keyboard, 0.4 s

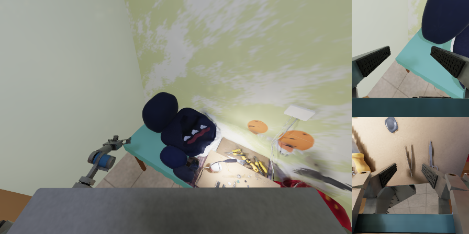R 497 981 107, 0 100 0, 78 0 -62, 64. L -404 787 519, -2 67 75, 100 0 2, 93. Base. Camera 1011, 0 73 69, 100 1 0

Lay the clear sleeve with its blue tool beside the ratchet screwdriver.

R> d2 w1 e1 z3
